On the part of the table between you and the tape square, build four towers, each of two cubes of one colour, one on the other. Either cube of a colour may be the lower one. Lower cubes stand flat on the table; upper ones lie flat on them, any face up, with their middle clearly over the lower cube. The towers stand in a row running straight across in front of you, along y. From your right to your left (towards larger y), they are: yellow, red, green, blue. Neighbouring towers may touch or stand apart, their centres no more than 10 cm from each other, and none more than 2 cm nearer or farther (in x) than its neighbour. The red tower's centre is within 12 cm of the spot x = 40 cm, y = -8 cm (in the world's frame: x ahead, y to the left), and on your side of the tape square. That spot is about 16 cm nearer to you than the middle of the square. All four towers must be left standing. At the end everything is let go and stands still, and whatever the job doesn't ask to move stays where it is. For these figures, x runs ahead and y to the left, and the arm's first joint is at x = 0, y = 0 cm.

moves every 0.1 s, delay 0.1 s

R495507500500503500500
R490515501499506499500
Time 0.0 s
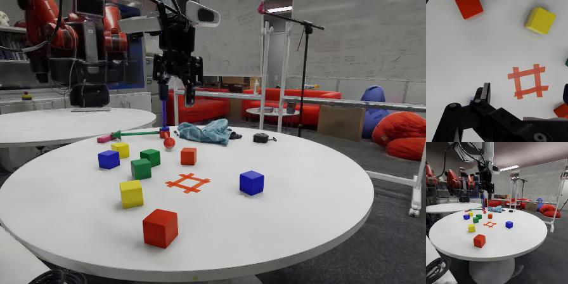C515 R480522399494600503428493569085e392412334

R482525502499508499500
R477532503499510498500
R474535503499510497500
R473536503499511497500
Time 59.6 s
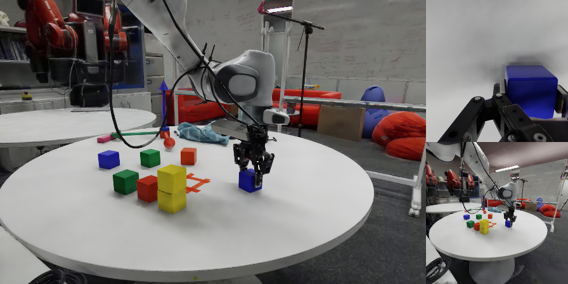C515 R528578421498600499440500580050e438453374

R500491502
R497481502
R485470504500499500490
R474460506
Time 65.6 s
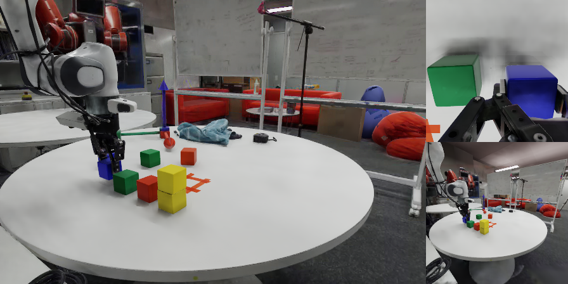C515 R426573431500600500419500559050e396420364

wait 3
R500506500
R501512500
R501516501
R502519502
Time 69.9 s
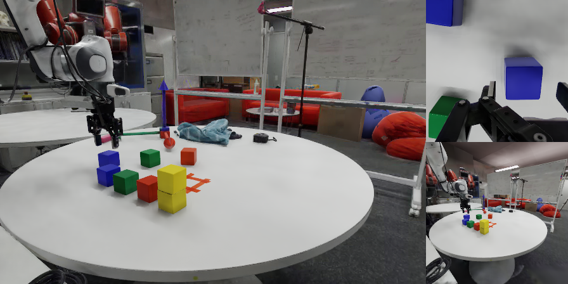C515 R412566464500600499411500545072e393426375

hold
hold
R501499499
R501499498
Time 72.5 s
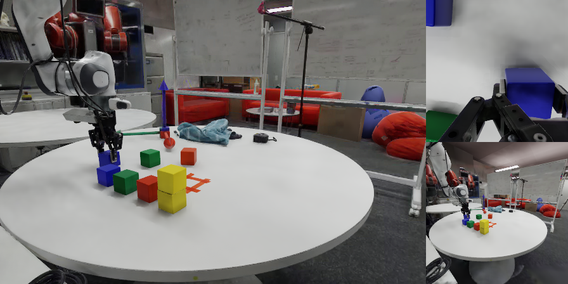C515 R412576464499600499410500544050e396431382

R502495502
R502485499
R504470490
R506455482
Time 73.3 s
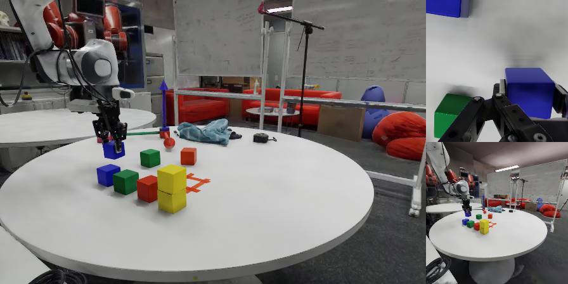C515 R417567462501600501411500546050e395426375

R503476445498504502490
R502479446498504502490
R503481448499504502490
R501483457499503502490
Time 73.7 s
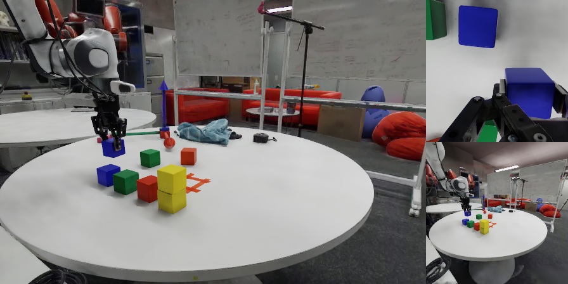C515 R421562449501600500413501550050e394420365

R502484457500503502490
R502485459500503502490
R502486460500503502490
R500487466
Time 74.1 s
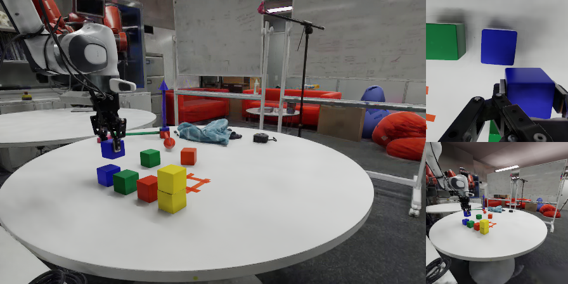C515 R424560442501600499415501552050e393418360

R498491471
R496495475501502501490
R496497477
R497499479
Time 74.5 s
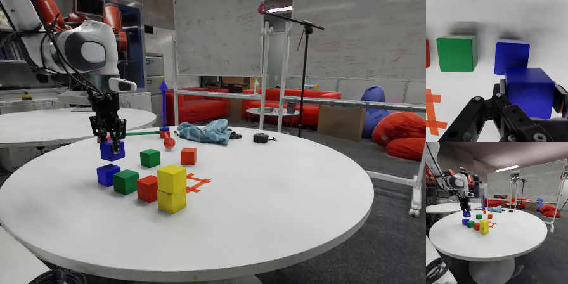C515 R426560436501600498415501553050e393417357

R498498480502502501490
R498498481
R498497481
R497496483
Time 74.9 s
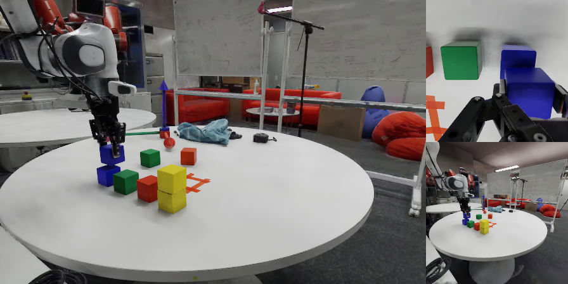C515 R426562433501600499416501555050e393417357

R496495485
R495493488
R495492489
R495492490
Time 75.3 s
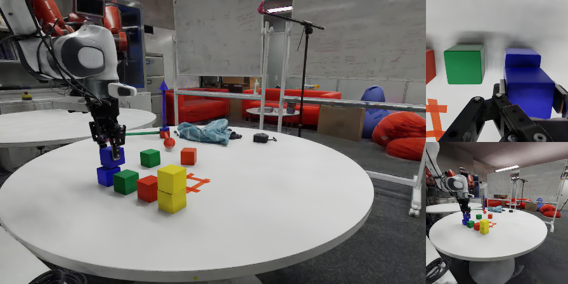C515 R427563432501600499416501555050e393417356

R495492490
R496492491
R497493493
R498495496
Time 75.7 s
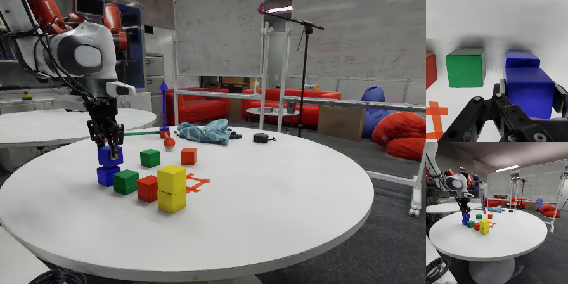C515 R426562430500600500417500555050e392416354

R499498498
hold
R500502501
R500503502
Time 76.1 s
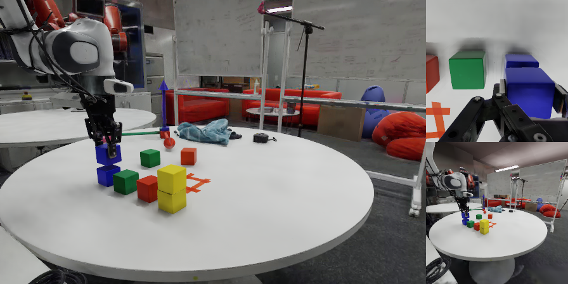C515 R426560429500600501417500555050e391415352

R500503502
R500503502
R500503502
R500503502
R500503502
R500502503
R501501503
R501500504
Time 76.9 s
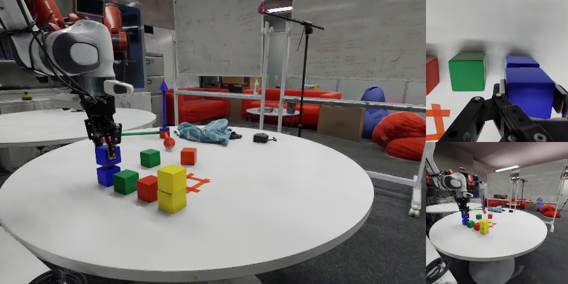C515 R425561428500600500417500555050e391415352

R501499504
R501499503
hold
hold
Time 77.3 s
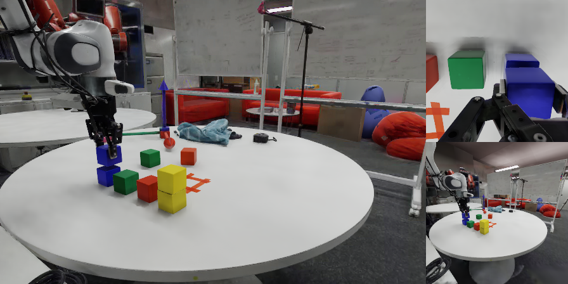C515 R426561429500600500417500555050e392415353

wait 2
R498504497499502500490
R496508495499503500490
R496511495499503500490
R497512496500503500490
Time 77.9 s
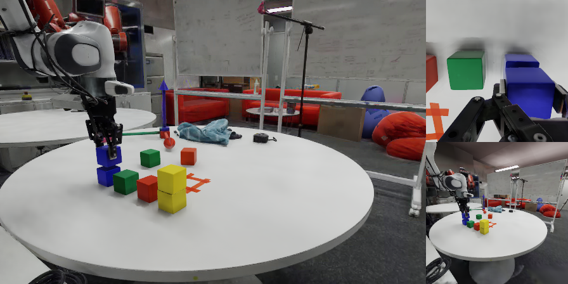C515 R425562429499600500416500555050e392415353

R498510497500503500490
R498508498501503500490
R498504498501503499523
R498503498501503499523
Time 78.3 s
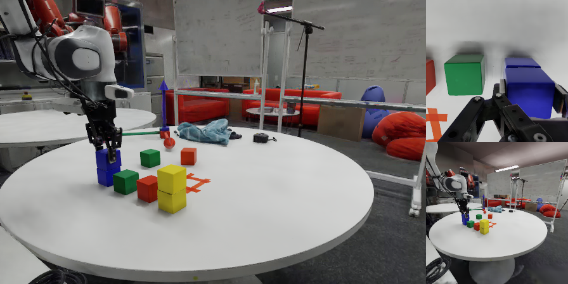C515 R425564429499600499417500556050e393416355

R498493497500502499523
R498484497500502500515
R500466499500502500507
R500450500
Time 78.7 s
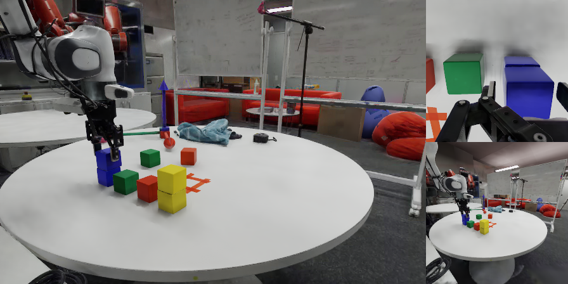C515 R425563430499600500417499556073e392416353

R506452509
R511462518
R516482525499503500500
R518500529498503500500
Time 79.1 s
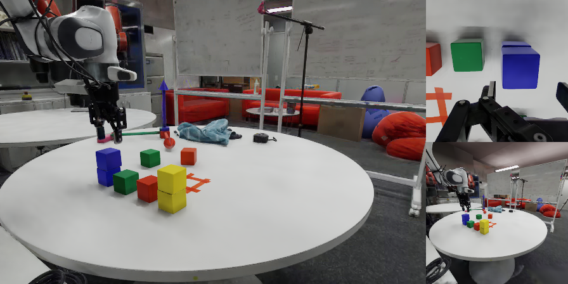C515 R428550435500600502417499556073e390415350

R520512532498503501500
R522519535497503501500
R523521538497503501500
R524521540497503501500
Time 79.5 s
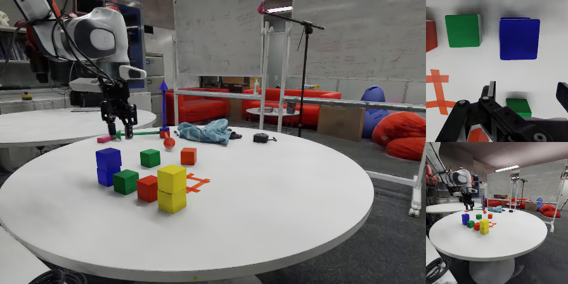C515 R433552444500600502418499557073e393417356

R524520540497503501500
R524518539497503501500
R518513528497503501500
R516512525498503501500
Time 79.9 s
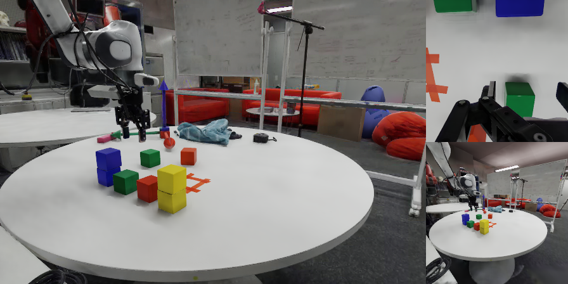C515 R440558456500600501418500557073e399423369

R515510522498503501500
R514509521498503501500
R511506516498503501500
R509508512498503501500
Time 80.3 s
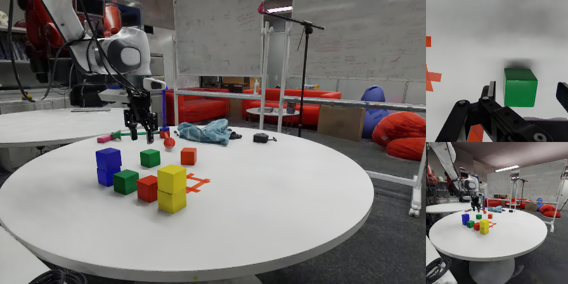C515 R443561462501600501418500557073e401427374

R507509509498503501500
R506509507498503501500
R506508506498503501500
R506507505498503501500
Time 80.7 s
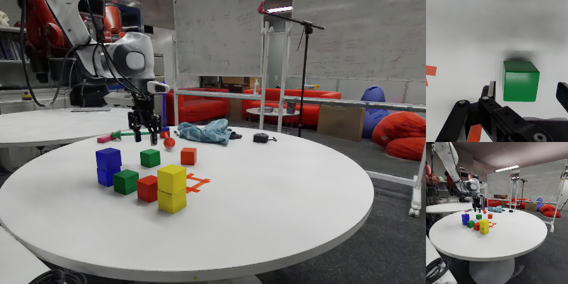C515 R445564466501600501418500557073e403430378

R505507505498503501500
R505506504498503501500
R504505503498503501500
R504503502498503501500
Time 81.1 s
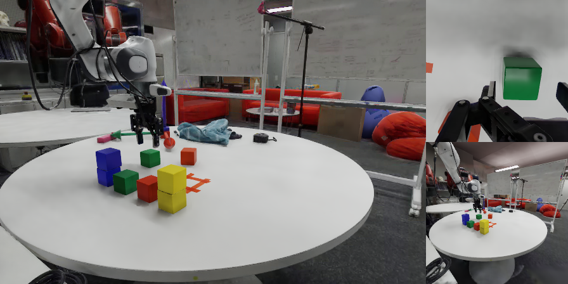C515 R446566468501600501418500557073e404432380

R503501500498503501500
R502500499498503501500
R501499498498503501500
R501498497499503501500
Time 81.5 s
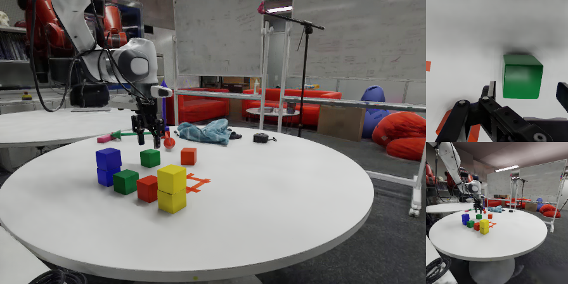C515 R446567468500600500418500558073e404433381

R501498498
R501499498
R500499498
hold
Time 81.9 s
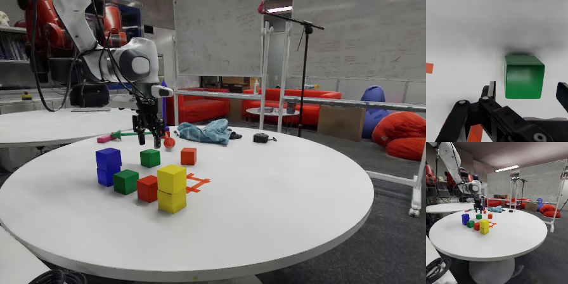C515 R447566468500600500420500560073e405433381

hold
R498499500
R498499500
hold
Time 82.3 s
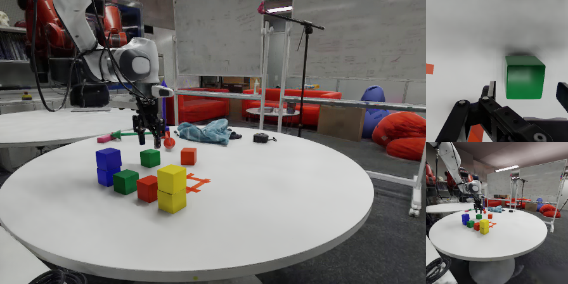C515 R447567468500600500420500560073e405433381

hold
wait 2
R501510501
R501521502
R501530503
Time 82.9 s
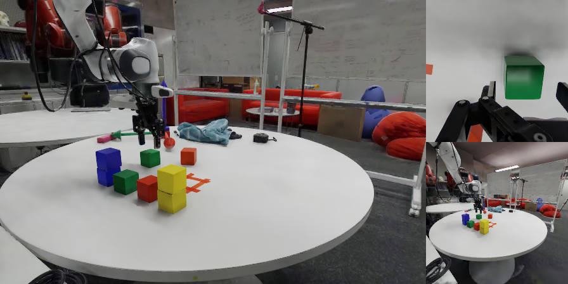C515 R447567467499600500420500560073e405434382

R502537505
R504533508
R505526509
R505516509502499499460
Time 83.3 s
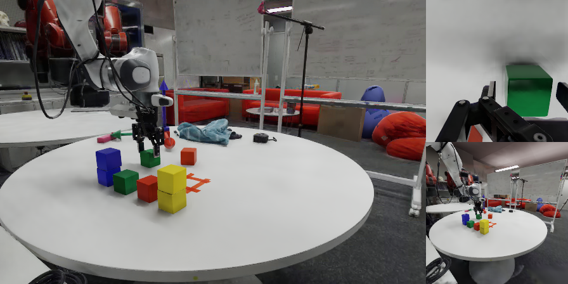C515 R446574466499600498420500560073e406436384

R505510509502499499460
R504506509502499499460
R504505508502499499460
R504505507502499499460
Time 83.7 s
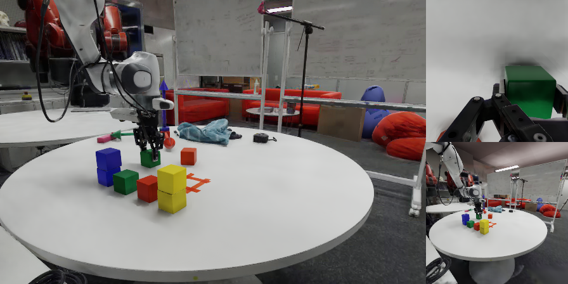C515 R446576467499600498420500560050e407438385

R504506506502499499460
R504505506502499499460
R503505504
R502495501
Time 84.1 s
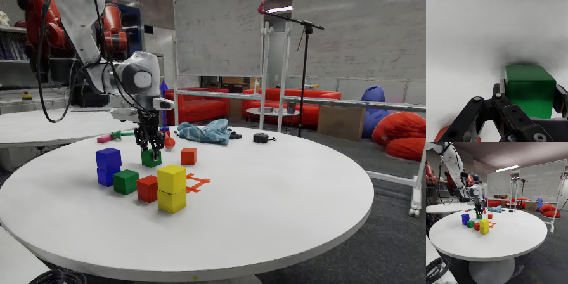C515 R447576469499600499420500560050e407438386

R502484497
R505472487
R508460477
R509455463
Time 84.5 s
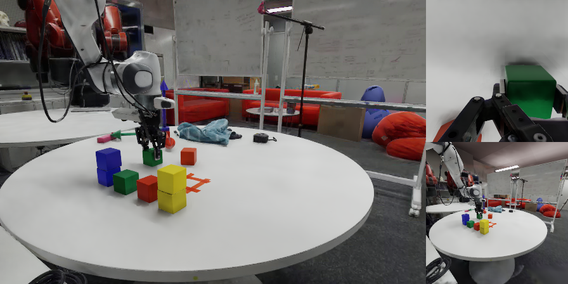C515 R449575469500600500420500560050e407438385

R507455450498498501490
R500464454498498501490
R496470448497497501490
R494474445497497501490
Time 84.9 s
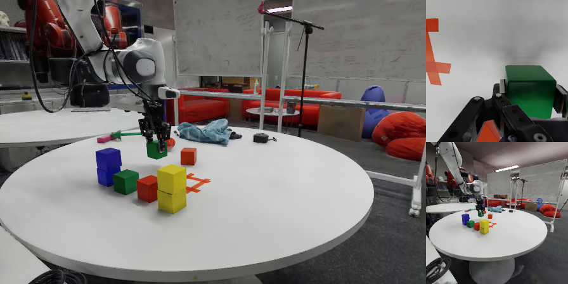C515 R454567462501600502420499559050e407432378

R493479453497497501490
R493479449498498501490
R493479446
R490480440499497501490
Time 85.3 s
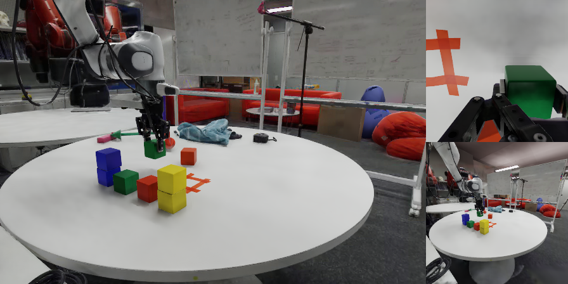C515 R454564453500600500419500558050e405427372

R487480437
R483480437
R479481438501497500490
R481483452
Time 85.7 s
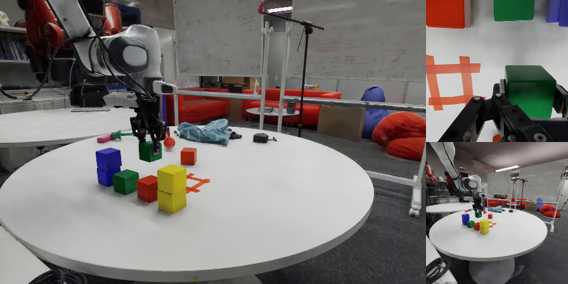C515 R453561439499600498418500557050e403422364

R479486456
R479488460
R480490462
R484491467
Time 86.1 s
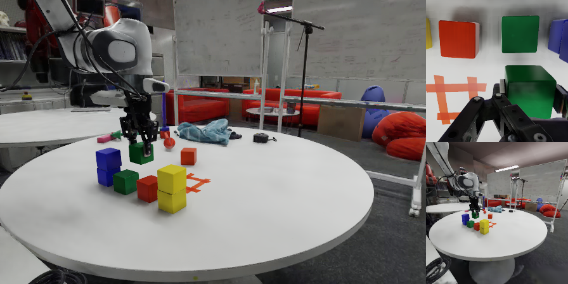C515 R449560429499600499417500556050e399418357

R486493471
R487495474
R488497476501498499490
R489498478
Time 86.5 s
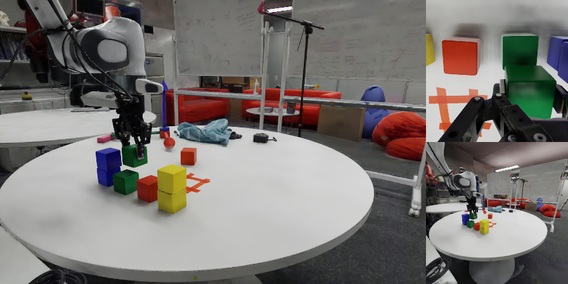C515 R446560424499600499417500556050e397417354

R490497479
R490497480
R491496480
R491496481
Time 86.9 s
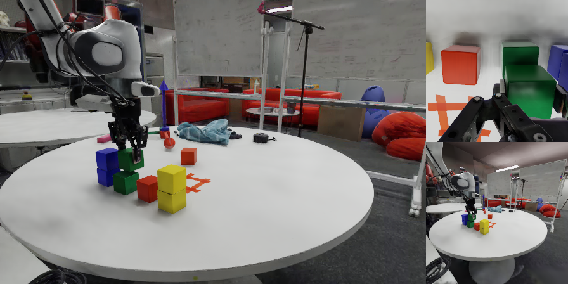C515 R444562421499600499417500555050e397416353

R493494483
R494493485
R495492487
R496492488
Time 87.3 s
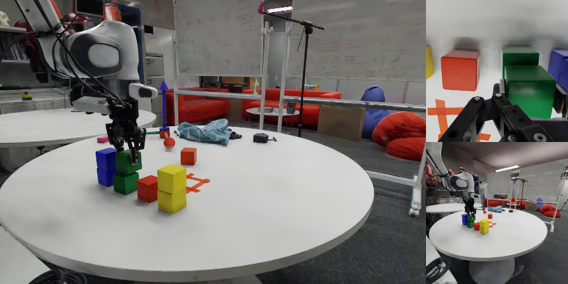C515 R443563420499600499417500555050e396416352

R496492488
R497493489
R497494492
R498496496
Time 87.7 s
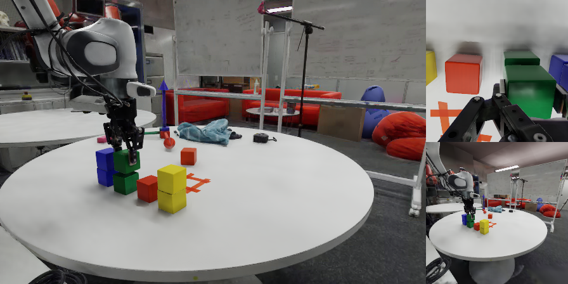C515 R443561418499600499416500555050e395415350

R498498500
R499500502
R500502503
R501503502
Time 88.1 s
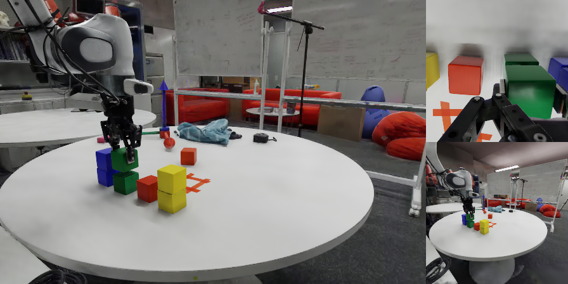C515 R442560417500600500416500554050e394414348

R501503502
R502503502
R501503502
R501503502
R501503502
R502502502
R502501502
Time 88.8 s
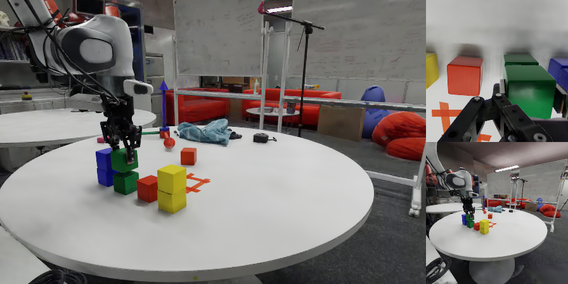C515 R442560417500600500416500554050e394414348

R502500503
R502499502
hold
hold
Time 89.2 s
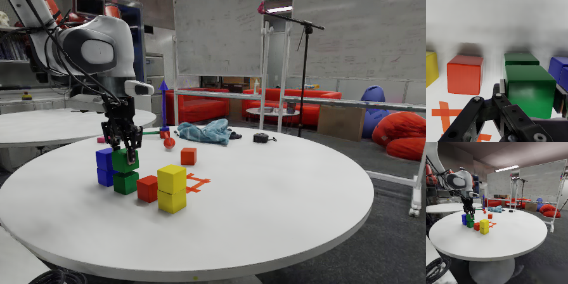C515 R442561417500600500416500554050e394415349

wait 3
R498504498
R498508497
R498510497
R498512498
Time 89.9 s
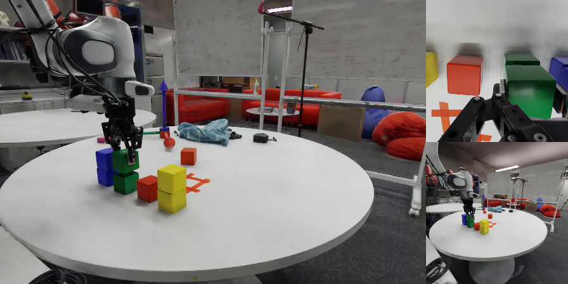C515 R442562417499600499416500554050e395415350

R499510499
R499508499
R499504500501500500514
R499502500501500500514
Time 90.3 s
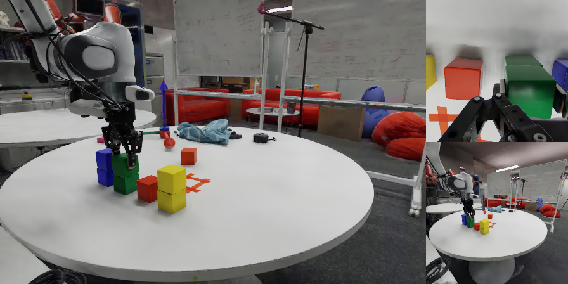C515 R442564417499600499416500554050e396416351

R500491501501500500514
R500480502501500500508
R506468510
R510458516
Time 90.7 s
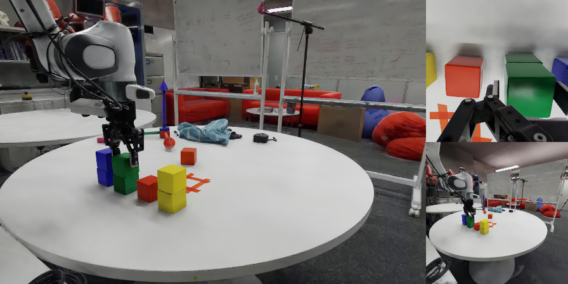C515 R443563418500600500416500554064e395415351

R515460523500497501500
R519468529499494501500
R522482532499491501508
R523494535498488501508
